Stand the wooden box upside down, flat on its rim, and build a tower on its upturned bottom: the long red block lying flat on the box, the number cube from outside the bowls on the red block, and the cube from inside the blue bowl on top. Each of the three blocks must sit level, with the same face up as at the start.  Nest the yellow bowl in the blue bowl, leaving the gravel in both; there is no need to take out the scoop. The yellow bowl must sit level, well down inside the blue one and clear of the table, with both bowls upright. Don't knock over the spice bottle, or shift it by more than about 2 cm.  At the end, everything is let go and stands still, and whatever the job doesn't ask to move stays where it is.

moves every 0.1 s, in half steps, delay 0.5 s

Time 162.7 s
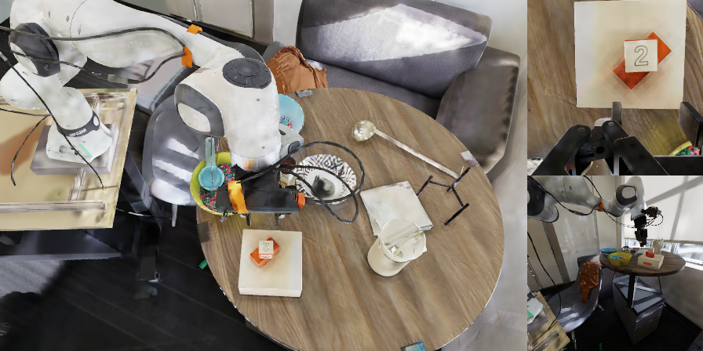C559 R502677329507598480400508506055e400626412

R501488593526510502500
R501490593526510502500
R501490593528508503500
R502494594528508503500
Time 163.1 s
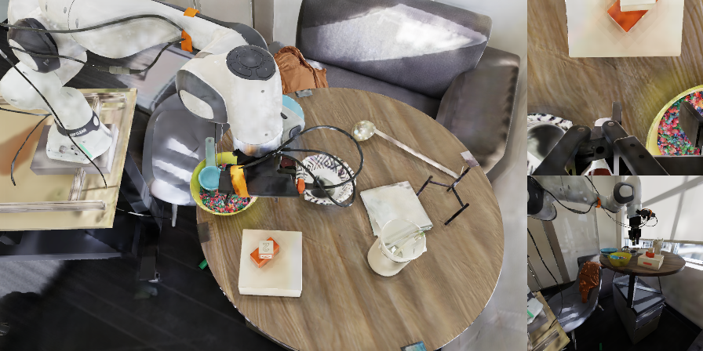C559 R502678344505600495401505508055e400624414

R503496592528510503500
R503498592528510503500
R502502591528510503500
R502504591528510503500
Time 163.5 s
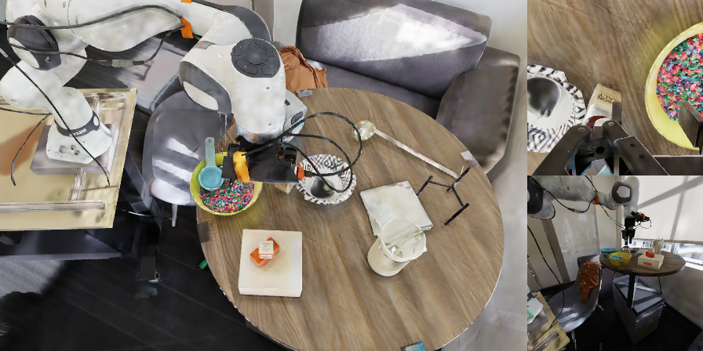C559 R502677359504599511401502511055e399623415

R500506590528510506500
R501510588528510506500
R504512588526510505500
R505514581525510504500
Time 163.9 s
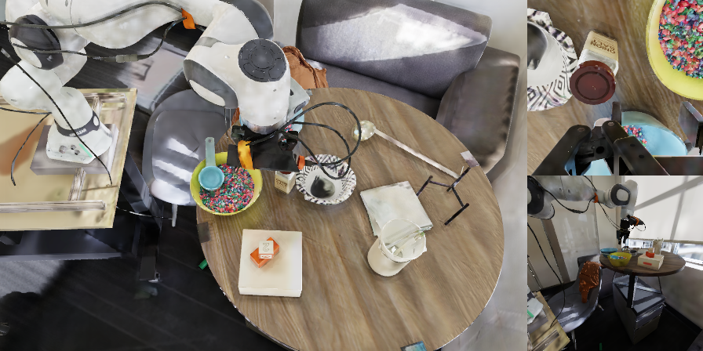C559 R504678375503596527401499512055e399623416

R500510557518508503500
R499508544515508504500
R500506537513508502500
R502506534510508503500
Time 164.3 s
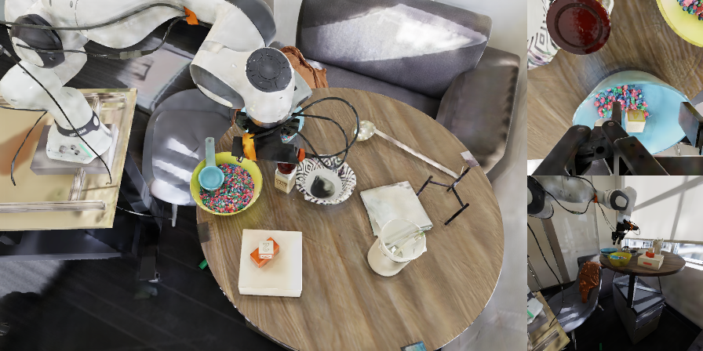C559 R505680390501591542401495514055e399623417

R501506528509508502500
R503504522506508502500
R504502515504508501500
R504500511503508500500
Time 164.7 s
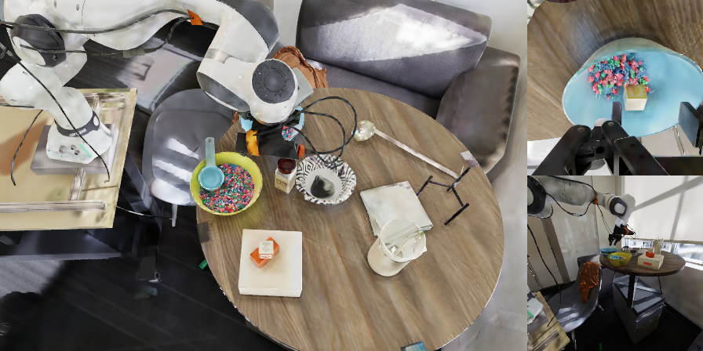C559 R506683400500586551401492514055e399622417

R504500508503508500500
R507502508503508500500
R507502508500510500500
R508502503500510500500
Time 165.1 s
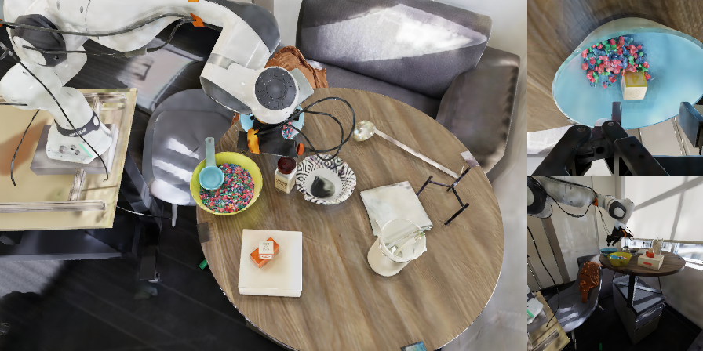C559 R506684405499583556401490514055e399622418

R508500496498508499500
R508498493497508498500
R508496489496508499500
R508496489496508499500
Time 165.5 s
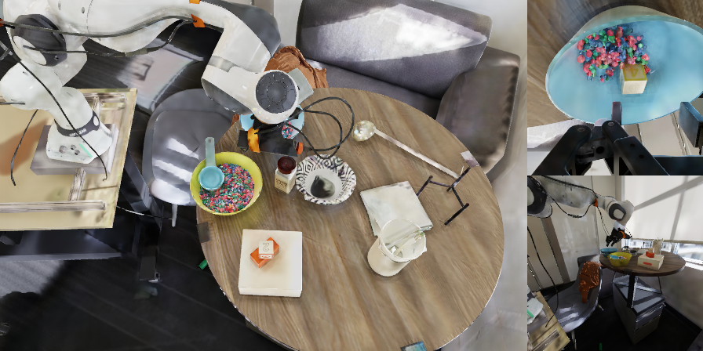C559 R506685408499581559402489514055e399622418

R508496489496508499500
R506498489497506498500
R503498492
R499500494
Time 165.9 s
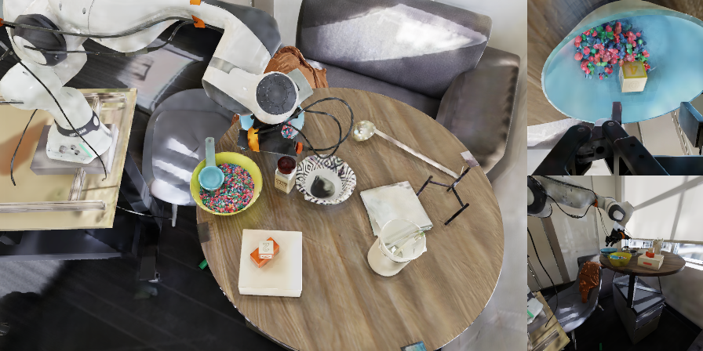C559 R506685409499580560402488514055e399622418

hold
hold
hold
hold
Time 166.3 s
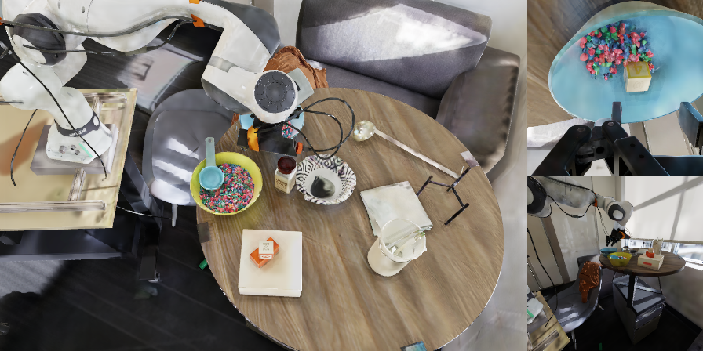C559 R507685408502581559402490517055e399621418

hold
hold
R501524516498498499500
R502550534498496499500
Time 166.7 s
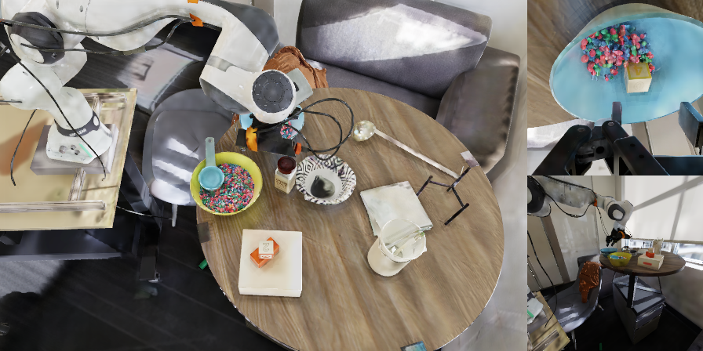C559 R507685408502581559402490518055e398621418

R502566547498494496500
R502556544498492496500
R499548542500494497500
R498538533500494497500
R497532528501496496500
R498528526501496496500
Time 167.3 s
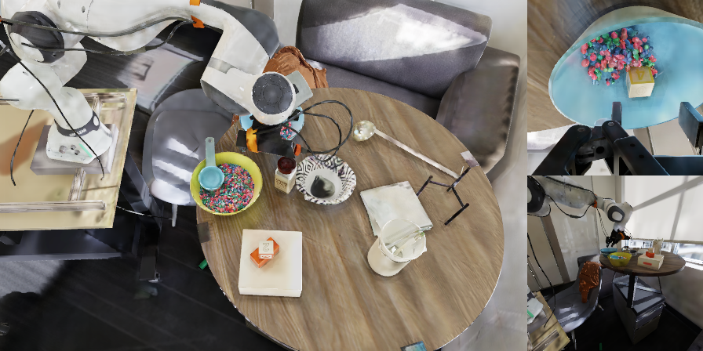C559 R508690410502581558402490518055e398621419

R499524524501496496500
R500518523501496496500
R502516521501496496500
R503514520501496496500
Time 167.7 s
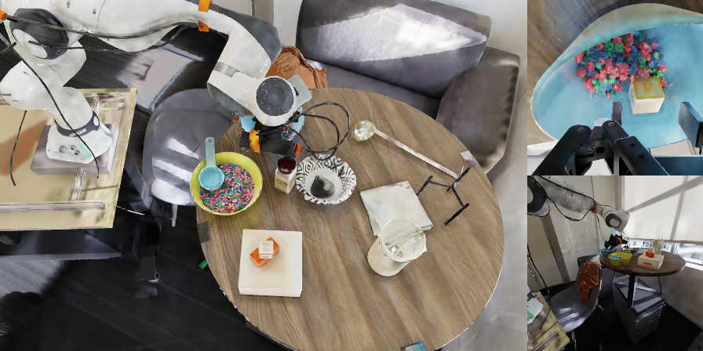C559 R508697415501582558402490517055e398620421

R501514518
R502514517
R502512514
R502508511
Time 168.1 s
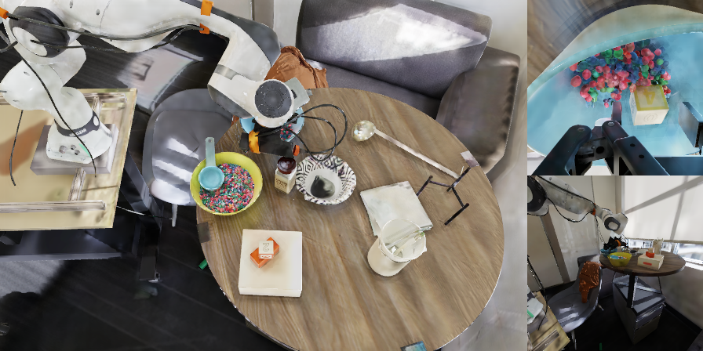C559 R507701417502582558402490517055e398619422

R501506508
R502502507
R504500508
R504498505
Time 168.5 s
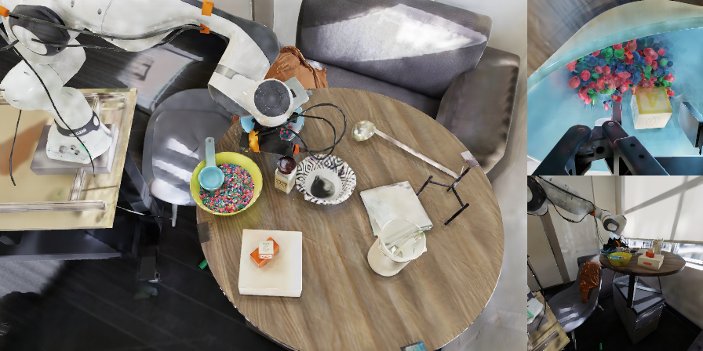C559 R508703419502582557402491517055e398619423

R504498505
hold
hold
hold
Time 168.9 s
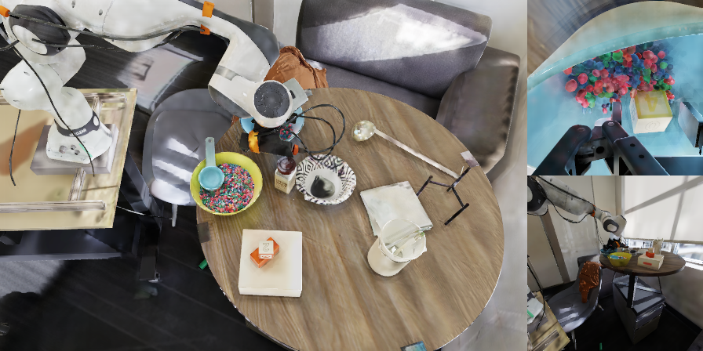C559 R507704419502582558402491516055e398619423

hold
hold
R501500498500500500460
R501500498500500500460
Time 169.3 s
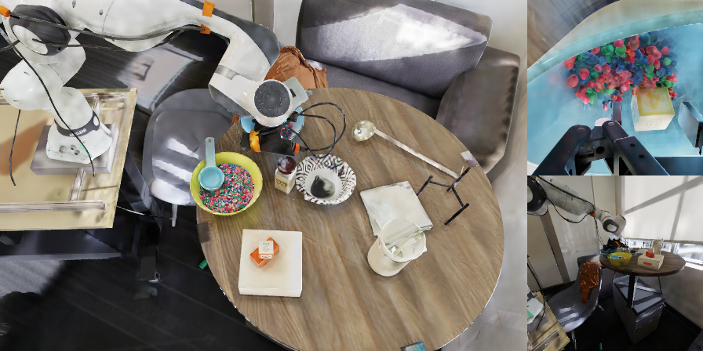C559 R508704420502582558401492515055e398619423

R501498498500500500460
R501498498500500500460
R501498498500500500467
R501498498500500500469
R499488492500500500469
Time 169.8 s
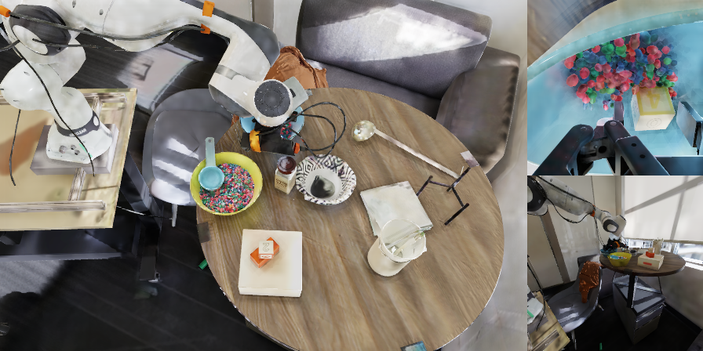C559 R508704420502581558401492515042e398619423

R499478484500500500469
R500450467
R495428454
R489408437500504503490
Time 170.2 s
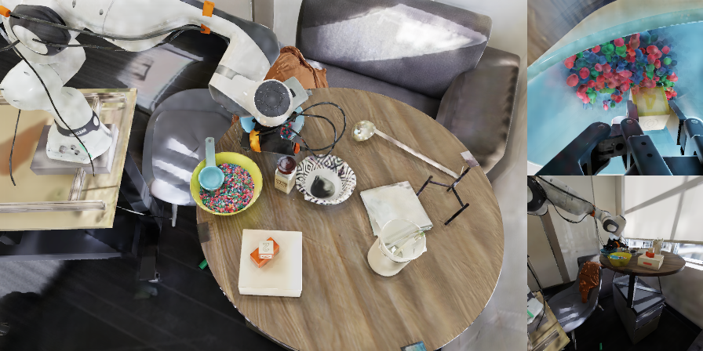C559 R508704420502581558401492515031e398619423

R487402423501508506490
R485412414500520507490
R486428412500530507490
R486448412502538507472
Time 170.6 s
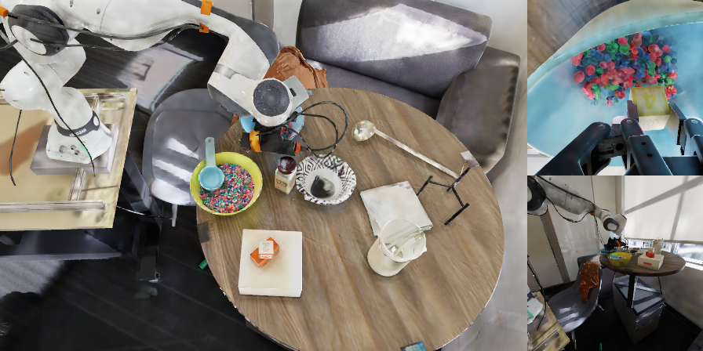C559 R509699417504582558401494516031e397619422

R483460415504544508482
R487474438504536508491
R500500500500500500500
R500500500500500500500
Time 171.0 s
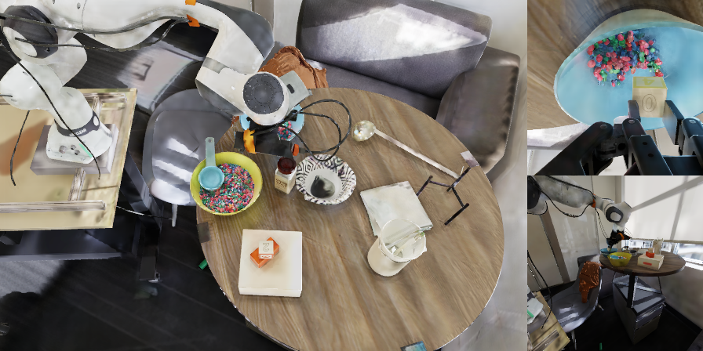C559 R508685404510582556403495524018e395618419

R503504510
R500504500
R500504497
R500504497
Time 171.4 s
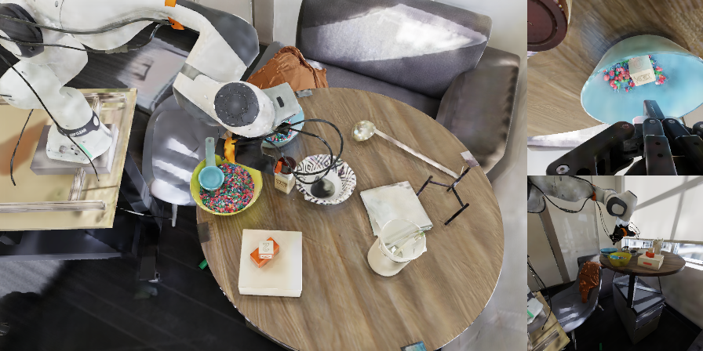C559 R506680393518581555408494538000e392617418

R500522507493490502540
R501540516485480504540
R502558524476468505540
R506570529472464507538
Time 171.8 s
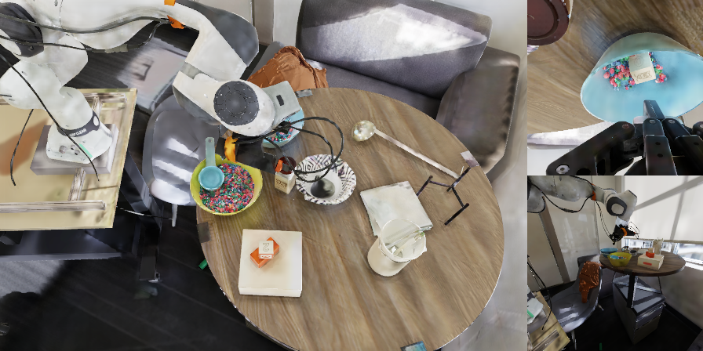C559 R506680394517581556407495537000e392617418

R508576529471460506528
R508576526470460503519
R506574522475466504510
R504568518480474503500
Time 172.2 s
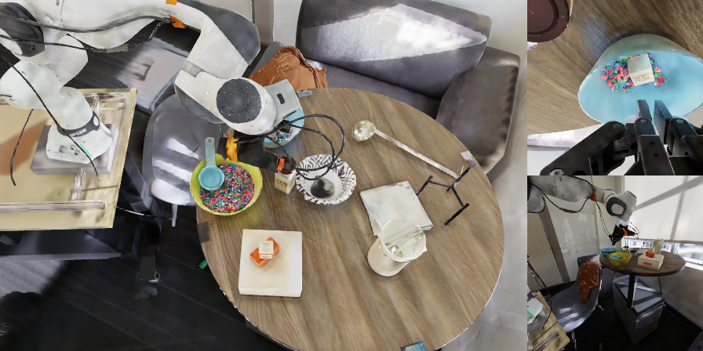C559 R506682396514584553405496531021e393617419

R502560514485480504500
R499544504489488502500
R498538503492492501500
R498534503494496501500
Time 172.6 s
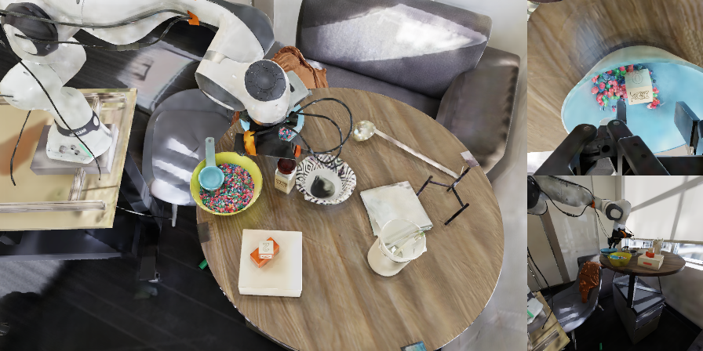C559 R507692402503590543401497512049e396618421

R498532503494496501500
R498530506494496501500
R497528508496496502500
R497528508495498504500
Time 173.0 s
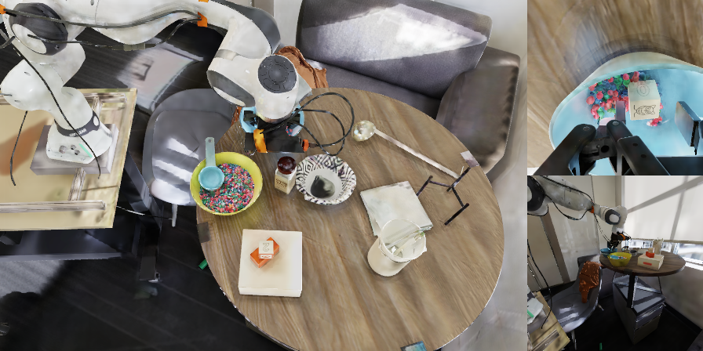C559 R508698404500592539400497506049e398619423

R497528508495498504500
R499524504494498501500
R499520502
R498514499
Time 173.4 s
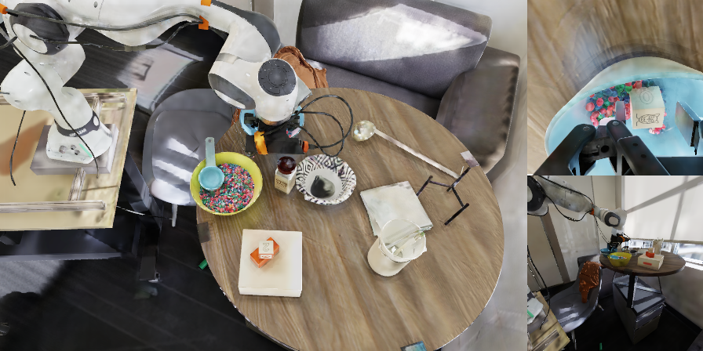C559 R508701405500592539400498505049e398619423

R497510498
R497510498
R497508498
R496508499
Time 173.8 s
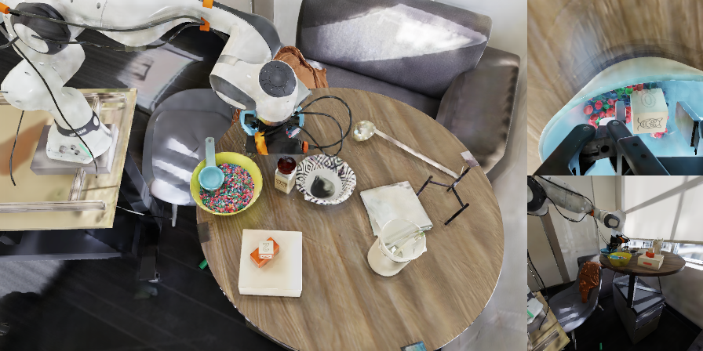C559 R508703407500592539400498505049e398619424

R497506500
hold
hold
hold
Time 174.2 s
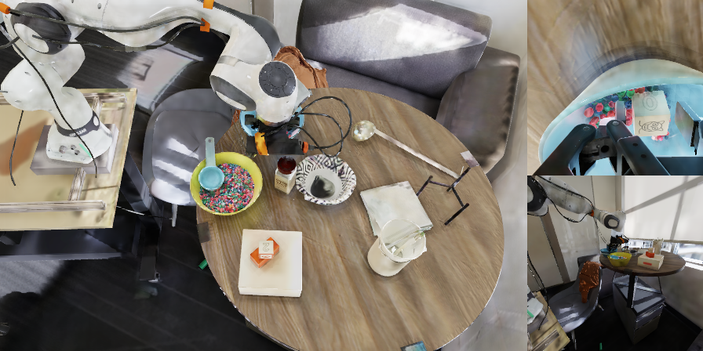C559 R508704406500592538400497505049e398619424

hold
hold
R498498499500500500460
R498498499500500500460
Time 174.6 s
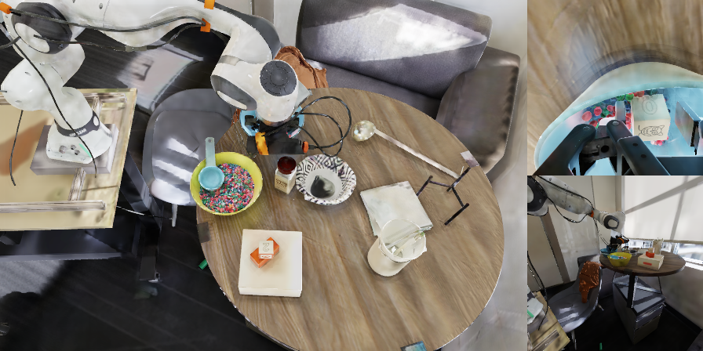C559 R507705406499593537400497504049e398619424

R498496499500500500460
R498496499502500501464
R498498499502500501469
R498498499502500501470
R498486493502500501470
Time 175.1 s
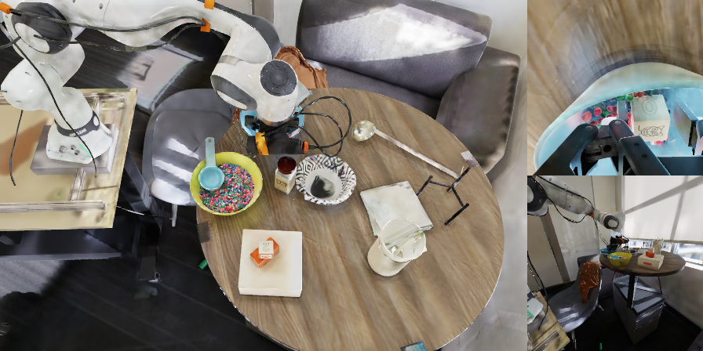C559 R507705406499593537400497504036e398619424

R497476488
R498446473
R496420462500500500490
R494398441493498500490
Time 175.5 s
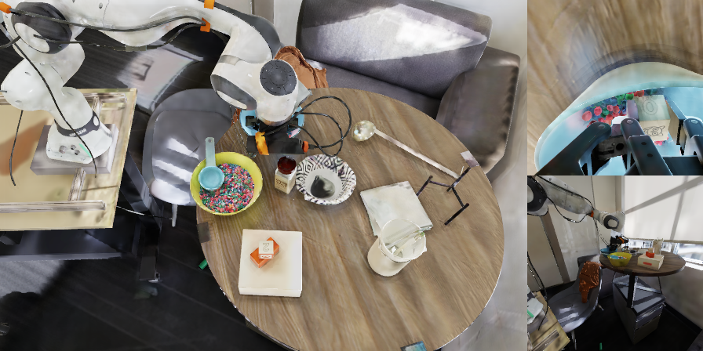C559 R507705406499593537400497504030e398619424

R492388427488498499490
R491398418477496498490
R490412413468494499490
R490432413461492498490
R489448414458492499490
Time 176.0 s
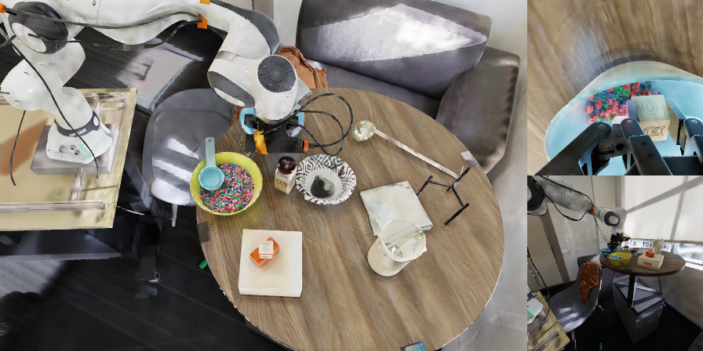C559 R507696401500593536400498505030e397618423

R493464432466494499490
R498470429467494498490
R500472423464494495490
R499476427465494496490
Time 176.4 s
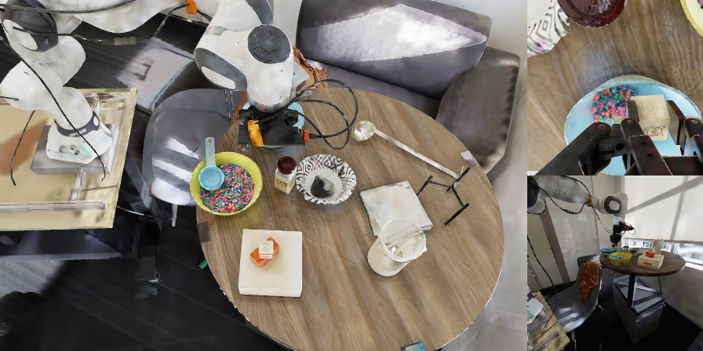C559 R505681387502598521400502503030e395617423

R497478423465494496490
R494478421464494495490
R495482426465494496490
R492484424465494496490
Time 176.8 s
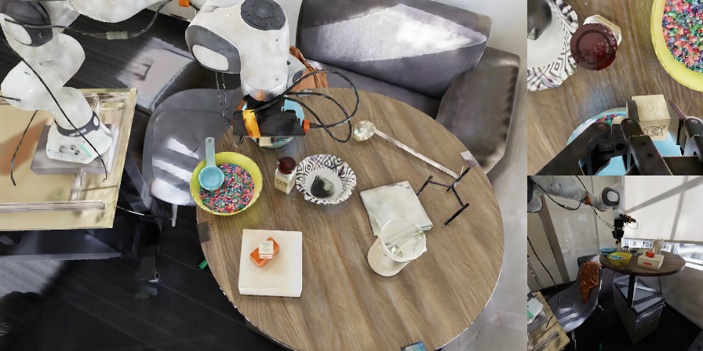C559 R503675376503600502400503500030e393615425

R493484420462494497490
R493488430467494498490
R493490425465494496490
R494490421462494494490
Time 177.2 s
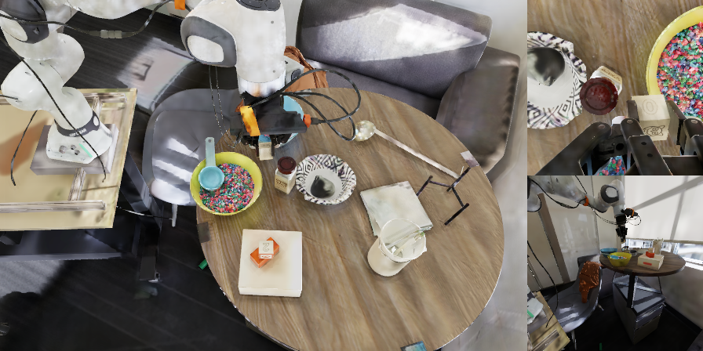C559 R503671363505598483400504497030e391614426

R495492434466496495490
R494494431465496494490
R495494426460498493490
R496498442468498493490
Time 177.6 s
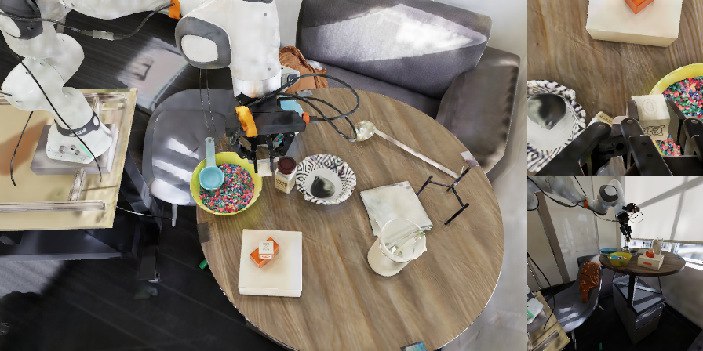C559 R502668350507593465400505493030e389613426

R497502438465498494490
R499502432460498493490
R499504424453498492490
R501510426450496490490
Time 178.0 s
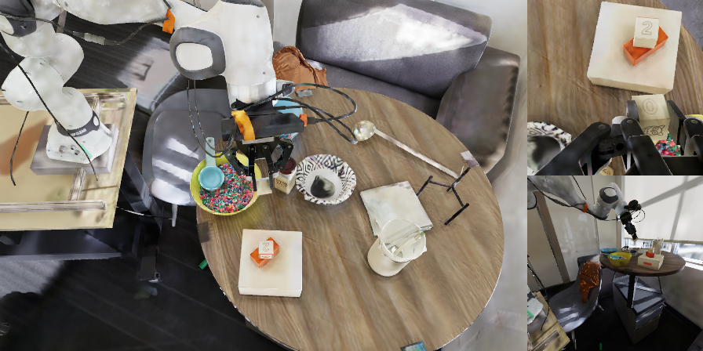C559 R502666337511584447401505488030e388612427

R505518434450496490490
R507524443453494490490
R510522463467496490490
R513526472474498491490
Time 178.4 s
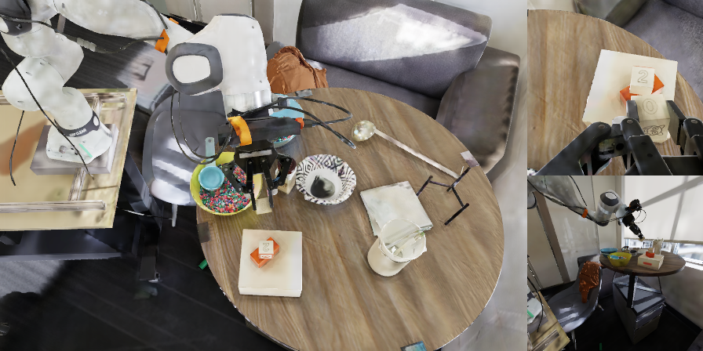C559 R501665326514571430401503484030e387611426

R516524479478498493490
R516522482480500493490
R516524485485500494490
R514524488490500493490
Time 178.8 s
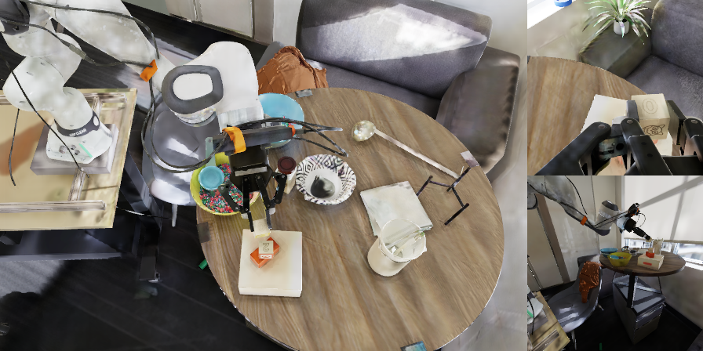C559 R500667316518550416402501480030e387612426

R513522490492500494490
R510520490495500494490
R512514491495502494490
R510514493496502495490
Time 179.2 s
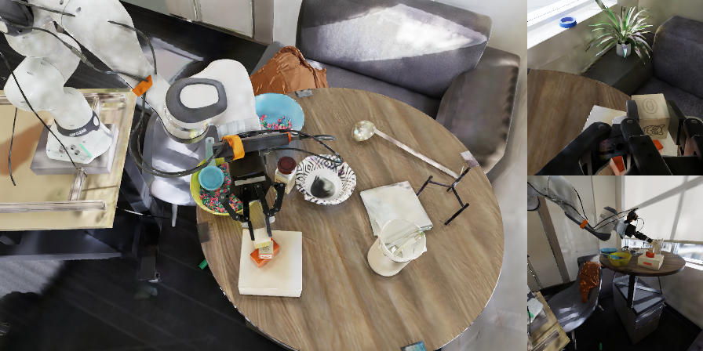C559 R501670314520541411402500478030e389613426

R512514494496502495490
R510512493
R510508493
R509508494
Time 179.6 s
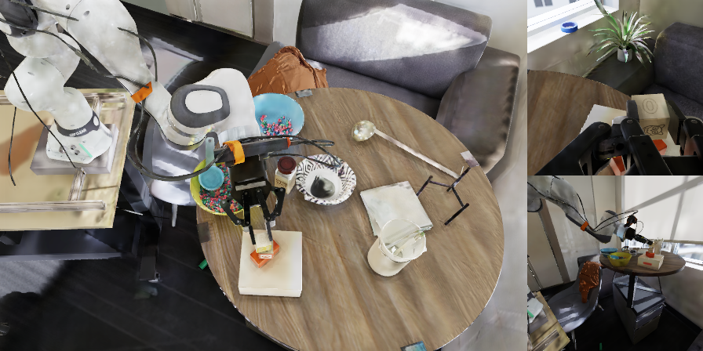C559 R501673313521539410403500478030e390613425

R509508494
R509508494
R509508494
R509508494
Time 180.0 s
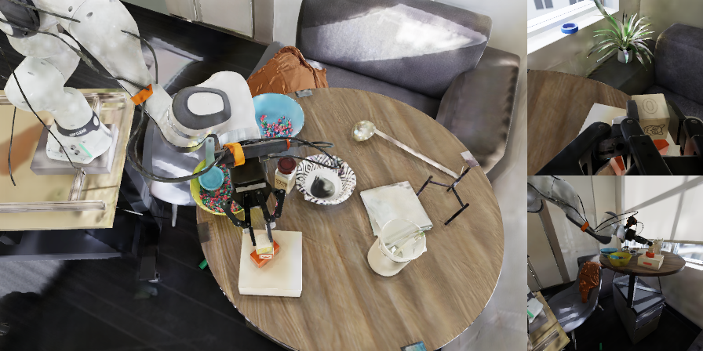C559 R501674313521538410403501478030e391614425

R508506496
R506506495
R504508498
R503508500
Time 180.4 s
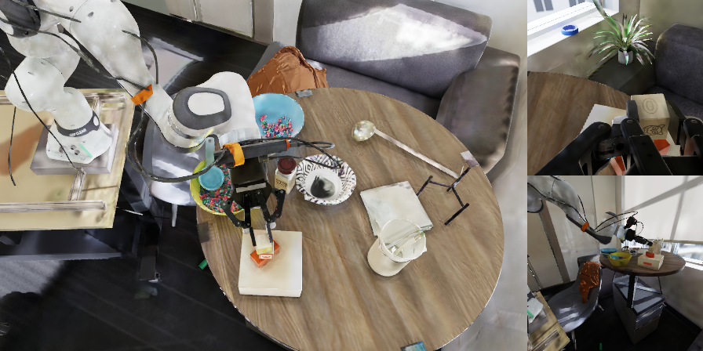C559 R501674313521537410402502478030e391614425

R502508501
R499508502
R499508502
R499508502
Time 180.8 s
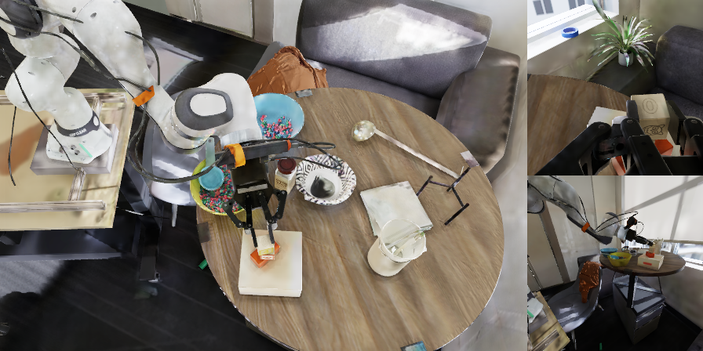C559 R502674313521537409402503478030e392615425

R499508502
R499506502
R499506502
R499506502
R499506502502500501521
R499506502502500501521
R499506502502500501521
R499500502503500500515
R494478511501500498505
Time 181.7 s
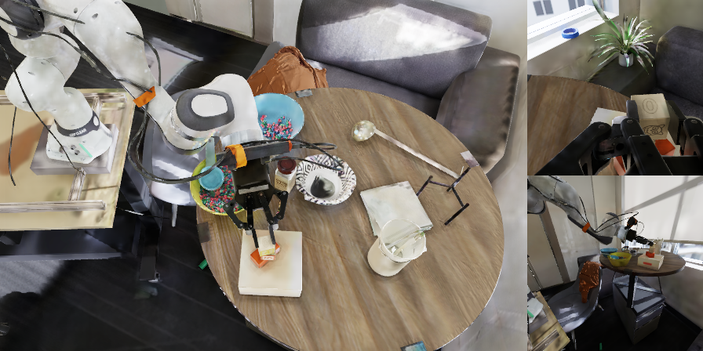C559 R503674312521536409402502478030e393615425

R492464521
R487456540503506492500
R479454559506510489500
R468460576509520484500
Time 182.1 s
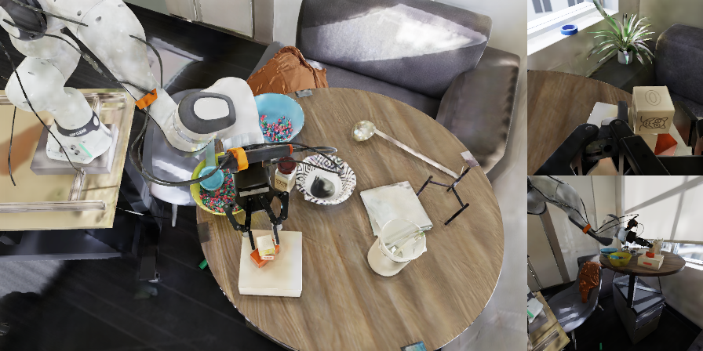C559 R503678312520537410402501478051e394615425

R458468586513528480500
R454480588516534475500
R451490586517538470500
R449496582518540469500
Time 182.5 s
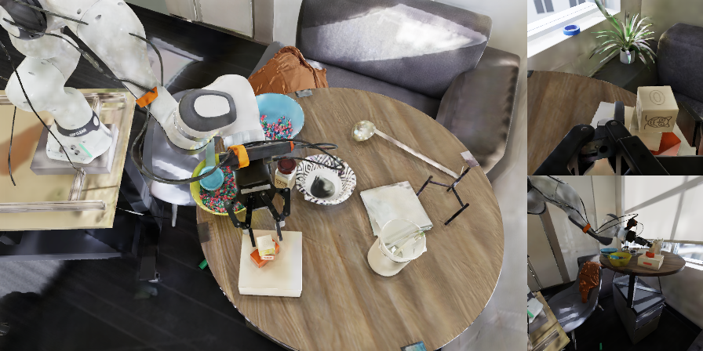C559 R504675315521538410402505479051e393615426

R449500579518542469500
R451500578518542469500
R451498578518542469500
R453496580518542469500
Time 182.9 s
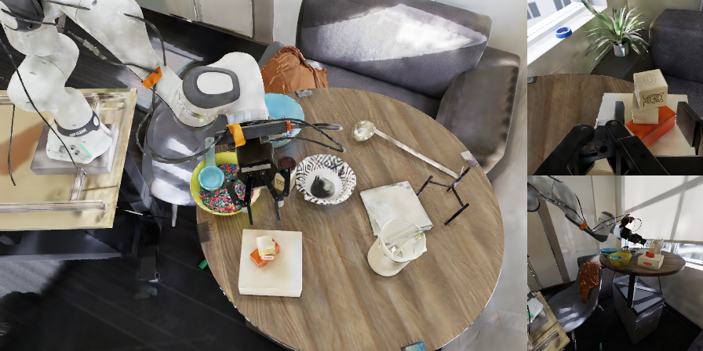C559 R502673326514542410402518494051e390612430

R453496580520540467500
R453494580520540467500
R454494578518540469500
R454494578518542469500
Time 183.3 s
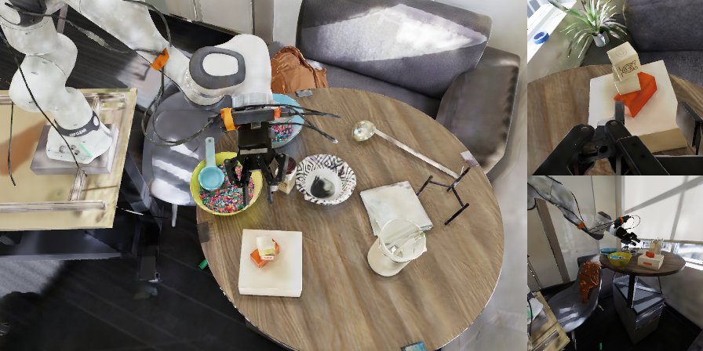C559 R499675337503549413407534516051e388611433

R456496579520542470500
R457494578520542470500
R458492576518540469500
R459490574518540469500
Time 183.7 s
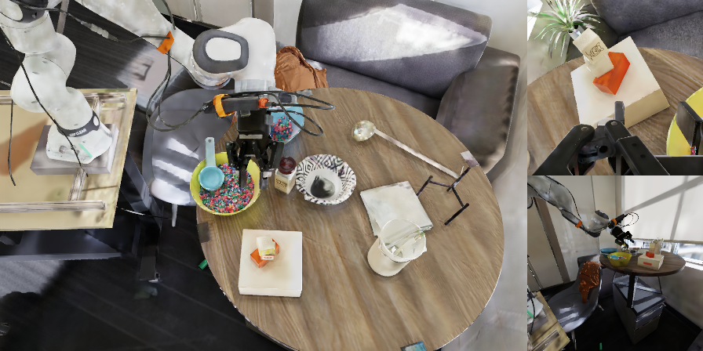C559 R495676348496558418420547537051e387610435

R459492574518540469500
R459494574518540469500
R458494573520540470500
R456496572520540470500
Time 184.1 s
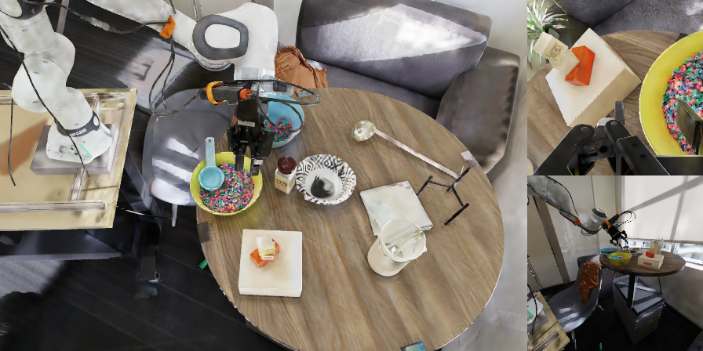C559 R492678359491567426439555557051e385608437

R456496569519538472500
R459494554514528481500
R460494550513526482500
R462496547513524482500
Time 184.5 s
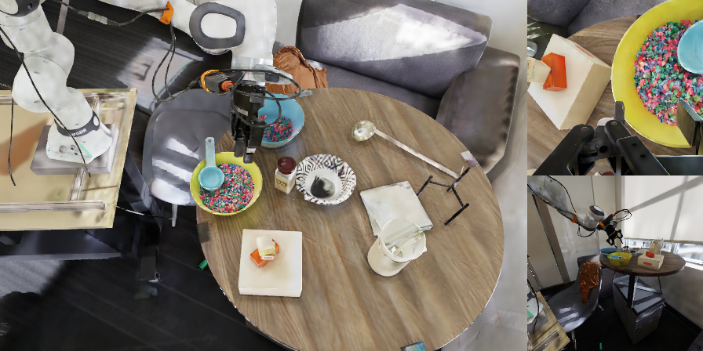C559 R490679368489575435462558573051e382607438

R464496545512522484500
R467494538508516489500
R469494534508514489500
R470494533508512489500
